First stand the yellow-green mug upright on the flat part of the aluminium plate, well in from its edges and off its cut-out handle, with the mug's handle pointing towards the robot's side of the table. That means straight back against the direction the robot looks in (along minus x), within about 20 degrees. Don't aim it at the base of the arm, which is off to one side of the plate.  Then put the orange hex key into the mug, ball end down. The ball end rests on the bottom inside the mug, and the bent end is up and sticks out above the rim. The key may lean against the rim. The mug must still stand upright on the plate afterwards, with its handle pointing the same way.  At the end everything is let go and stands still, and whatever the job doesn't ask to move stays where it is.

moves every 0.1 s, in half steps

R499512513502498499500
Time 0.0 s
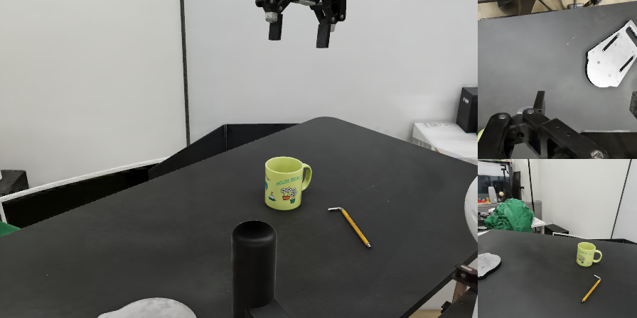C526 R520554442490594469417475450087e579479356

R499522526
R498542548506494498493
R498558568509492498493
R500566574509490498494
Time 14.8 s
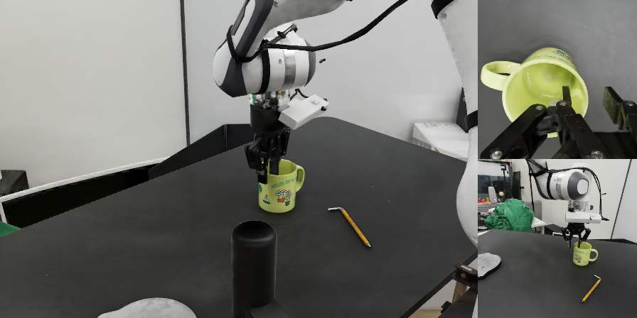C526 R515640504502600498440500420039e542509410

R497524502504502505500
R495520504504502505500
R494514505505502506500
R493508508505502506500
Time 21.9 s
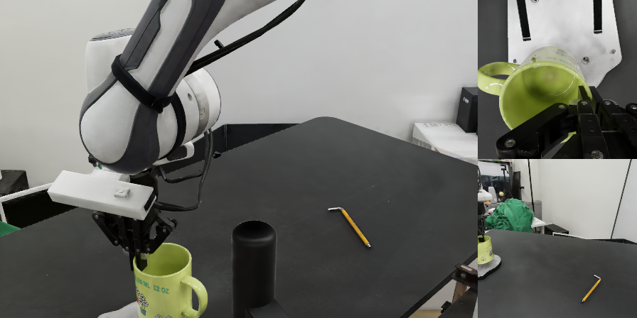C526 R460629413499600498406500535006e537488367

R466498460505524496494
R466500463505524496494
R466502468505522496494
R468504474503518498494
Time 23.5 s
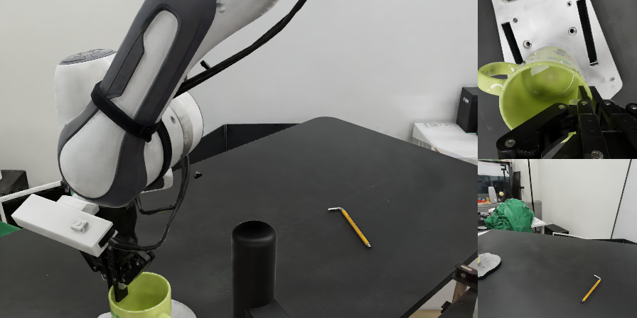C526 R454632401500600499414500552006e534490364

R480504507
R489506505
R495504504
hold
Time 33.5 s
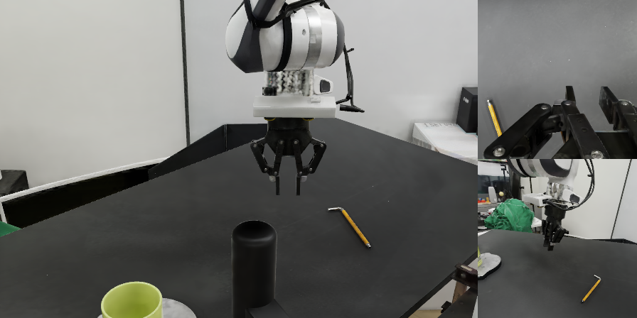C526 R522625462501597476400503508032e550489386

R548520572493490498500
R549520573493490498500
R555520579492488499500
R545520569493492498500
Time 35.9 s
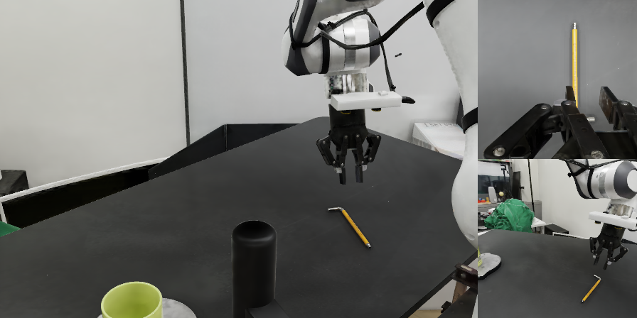C526 R558638495507593464402500482032e549513416

R494530522
R493526520
R493520520
R491516519
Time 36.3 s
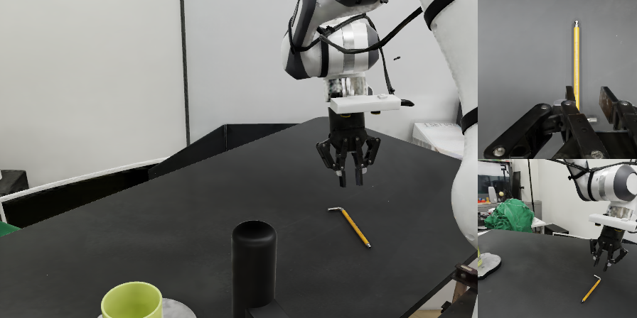C526 R559640495508593463402501481032e549514417

R491516519
R491516519
R493516515
R495512511
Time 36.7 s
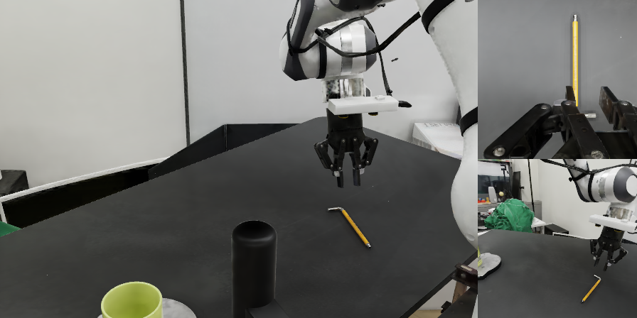C526 R558641497507593463402500481032e548516418

R498506507
hold
hold
R500496497
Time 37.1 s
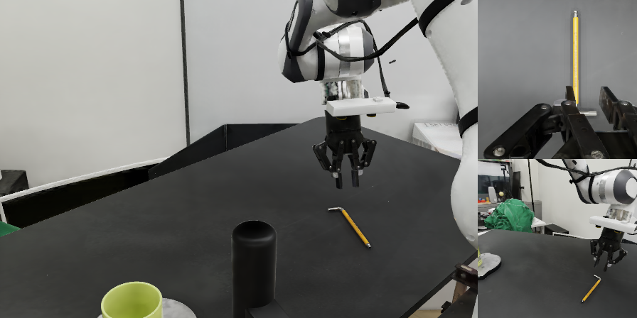C526 R557642498508593463402501481032e548518419

R500496497
R499496496
R499496496
R499496496
R499496496
R499496496
R499496496
R500508497
R500520497
R503544498
R504560499
R506570505
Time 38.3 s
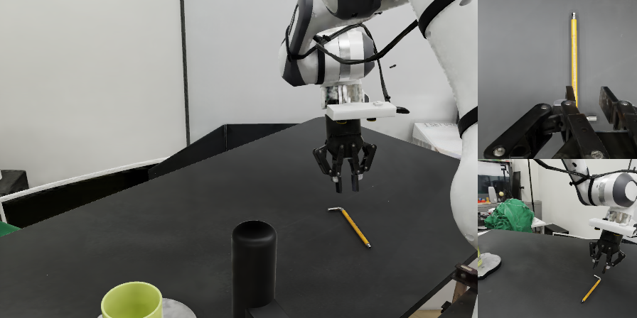C526 R557645496507592461402500482032e548519420

R508572511
R506566515
R506556518506498501500
R503546520506496501500
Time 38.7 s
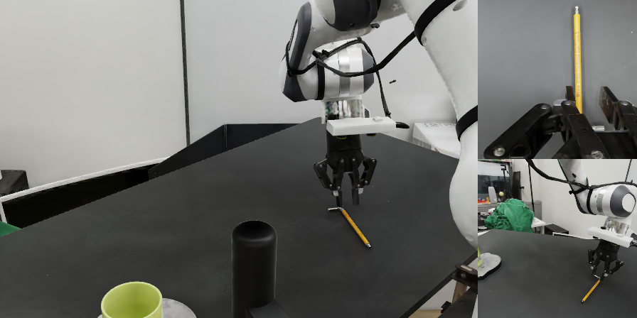C526 R558652495507592461401500483032e548522422

R504540522506496501500
R504532522506496501500
R504532522506496501500
R504534522506496501500
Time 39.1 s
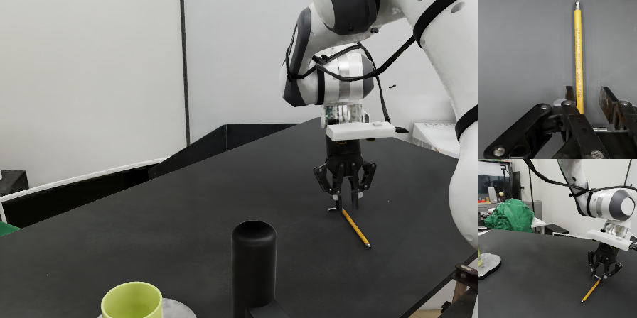C526 R558655495506592461401500483032e548524423

R504534522504496499500
R504532522504496499500
R504530522504496499500
R503526520506496501500
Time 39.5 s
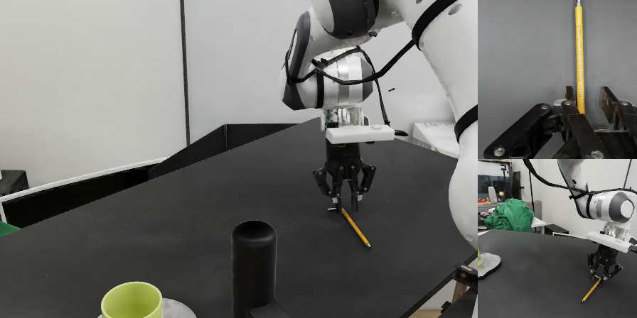C526 R558656495507592461401500483032e547525424

R503524520506496501500
R503520520506496501500
R504520519506496501500
R504520519507496500500
R504520519506496501500
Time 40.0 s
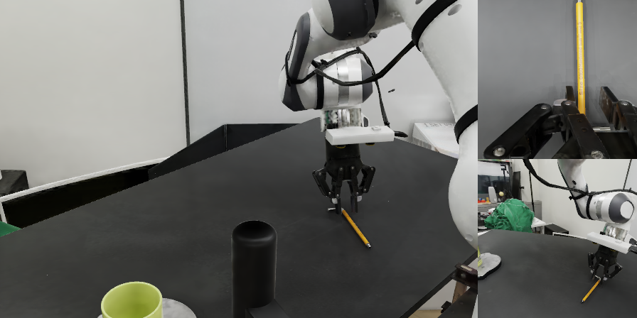C526 R558657496507592462401500483032e547526424

R503518515
R503512510
R503506508
R501502504
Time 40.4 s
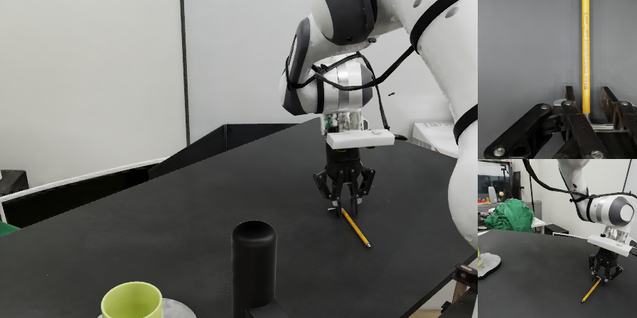C526 R558660498507593463402500482032e548527425

hold
hold
hold
hold
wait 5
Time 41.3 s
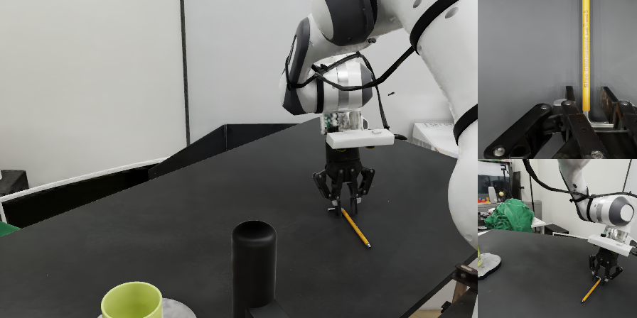C526 R558659498507593463402500481032e548527425

R500498497500500500468
R500498497500500500468
R500498497500500500471
R500498497499500498481
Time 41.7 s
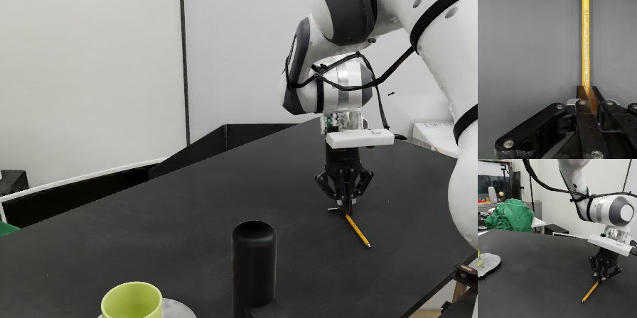C526 R558659498507593463402500481008e548527425

R500498497499500498491
R500498497499500498493
R500498497499500498493
R500498497499500498493
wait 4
R499480496
R498460497
R473428480
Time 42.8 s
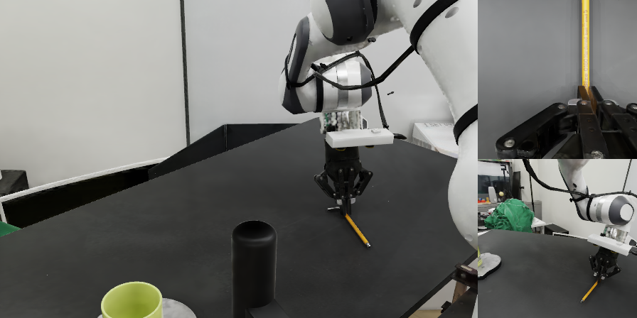C526 R557658498506593463402499481007e547526424

R450398462
R423382440
R408380421
R409380406501518482493
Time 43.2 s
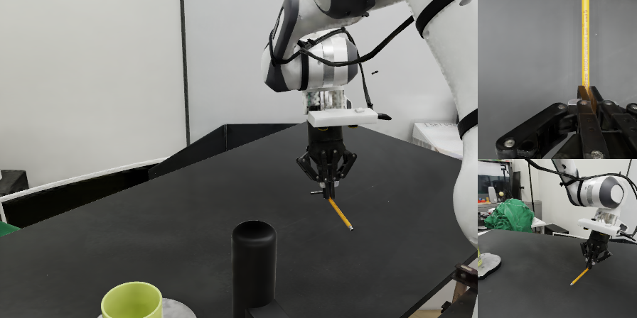C526 R545644493507593463402500481007e544516417

R419380396500534466493
R428382389503544453493
R431386389507548448493
R428398389514548445493
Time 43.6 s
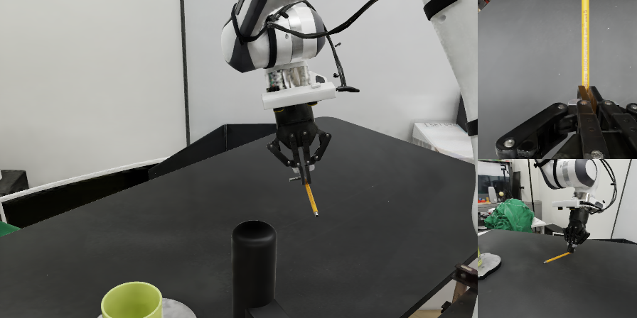C526 R531628479519590461402521501007e538505403

R427408387521548445493
R423422385528546447493
R419432383534544448493
R419434383540540453493
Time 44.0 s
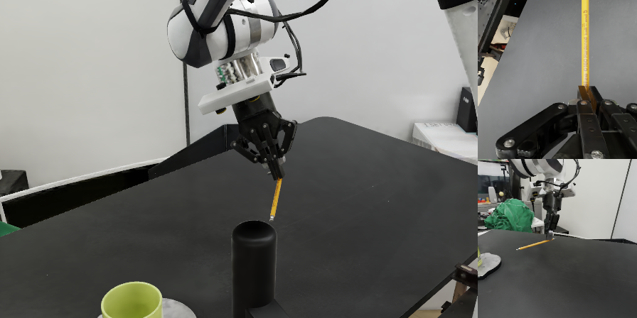C526 R515617463536587467415545526007e534498389

R419436386542538456493
R420434387547534463493
R423432388551532468493
R426432388553530474493
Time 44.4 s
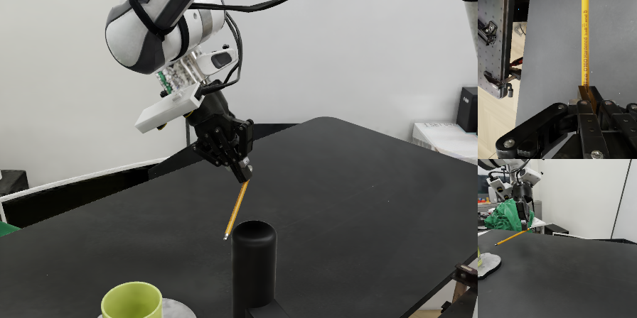C526 R500609446549585481431551551007e533493377

R424434387555530477493
R426438386557528483493
R427444383558526487493
R427450377560524493493
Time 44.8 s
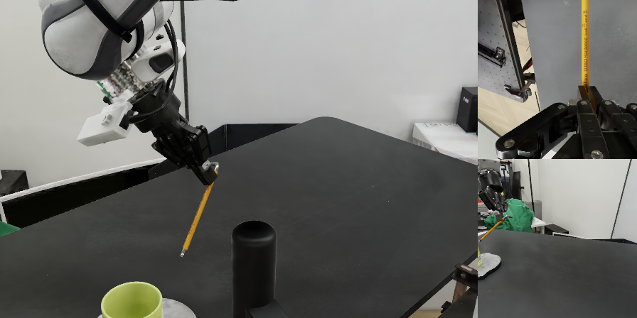C526 R486600428556583499444539573007e534490367

R429454376561524495493
R433470375561522502493
R437486377562522507493
R459508406552518507493
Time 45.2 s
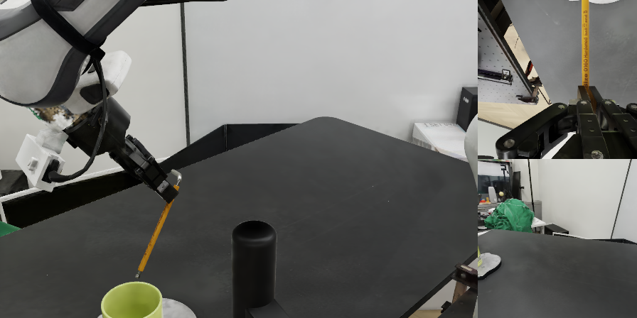C526 R473597409556580519452513587007e535489359

R482526434541514505493
R499522471525510504493
R503518498512506503493
R500510510505502504493
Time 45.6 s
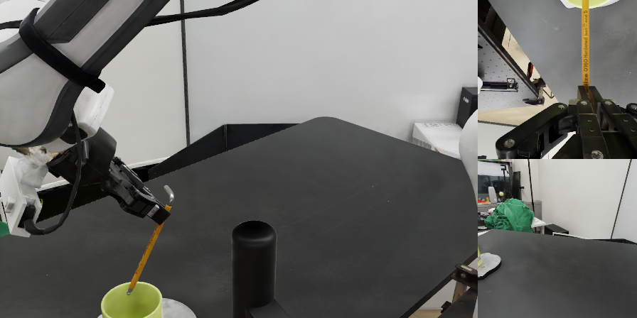C526 R473599402557578526457502590007e535489355

R495508511
R495508511
R494508509
R498506507
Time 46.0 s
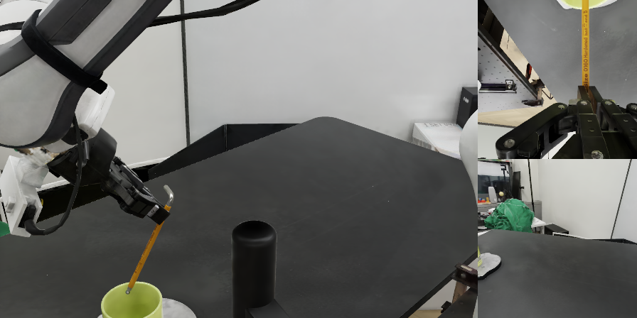C526 R472599402557578527457501590007e535489356

R499504506
hold
hold
hold
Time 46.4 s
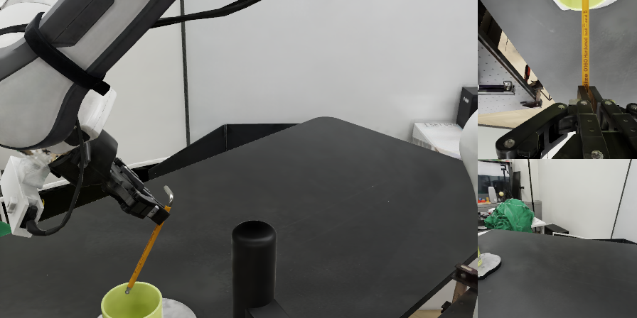C526 R472600403556578527457500590007e535489356

hold
R499514498
R498530497
R494558495
R490580493
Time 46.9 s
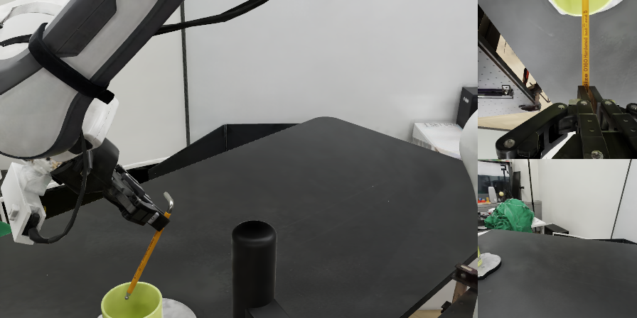C526 R472604403555579528456499590007e533489355

R488588491
R487586489
R488576487
R487564485
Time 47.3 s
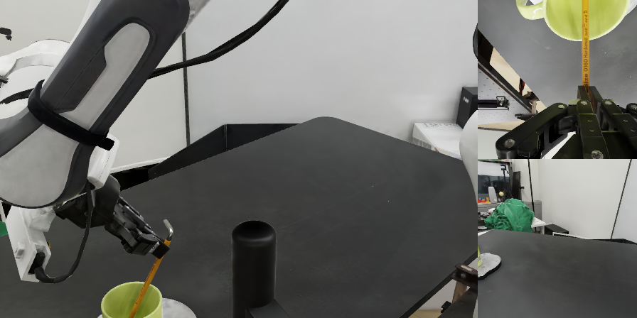C526 R471615403555578529455499589007e527493354

R487550485
R488540487497504500493
R488532487496504501493
R488530487496504501493e476520488
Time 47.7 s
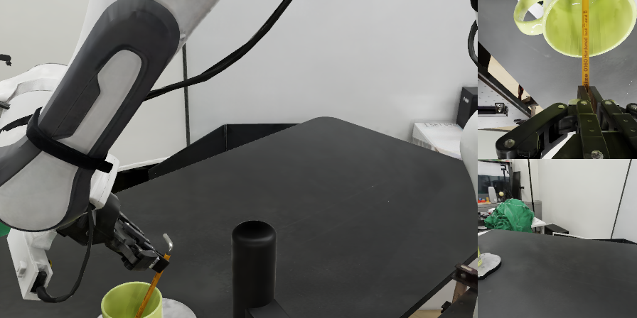C526 R471620403555578530455498589007e524495354

R489528485496506501493e475520486
R489528488
R490520490
R489518488
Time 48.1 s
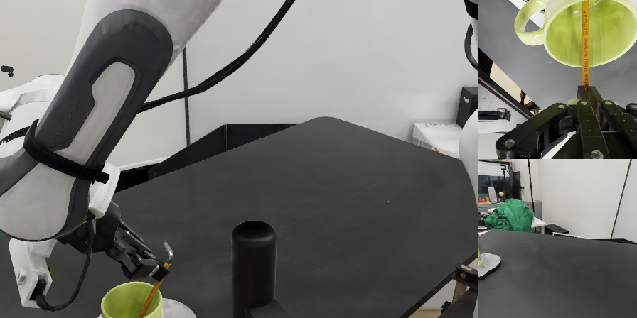C526 R470623403555578528456499590007e523496353

R487516489
R487512489
R488508491
R488506491
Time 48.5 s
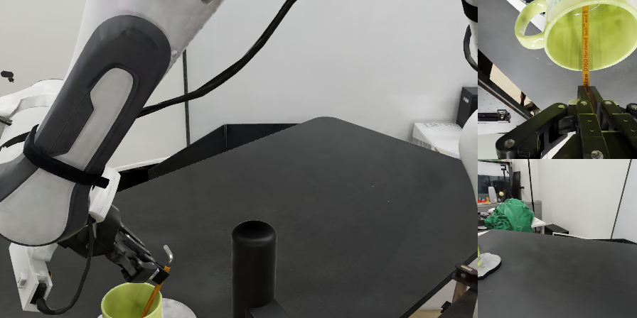C526 R470625402555579528456499590007e522497353

R488506491
R490504493
R494504495
R499500498
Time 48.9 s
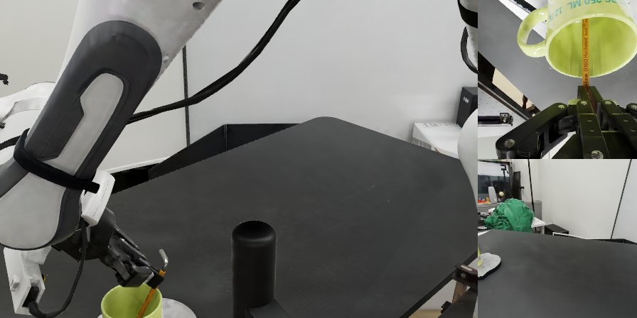C526 R469626401555579527457499590007e521498352

hold
R504496502
R506496501
R504496499
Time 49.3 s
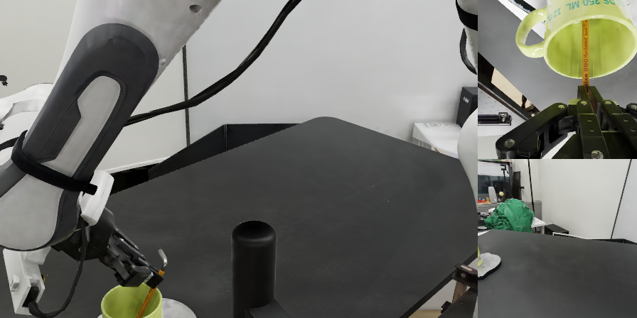C526 R469626402555579527457500590007e520499352

R505496496
R503496498
hold
hold
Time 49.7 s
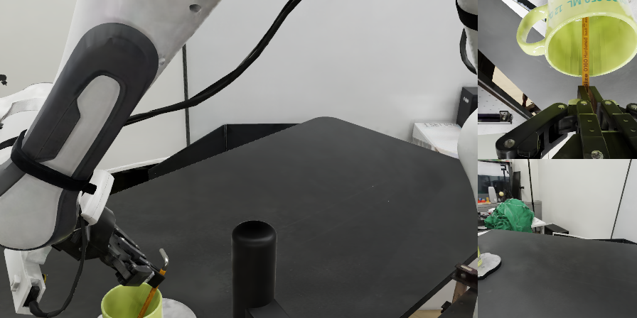C526 R469625402556578527457500590007e520499352

hold
R500498497500500500525
R500498497500500500525
R500500497500498500524
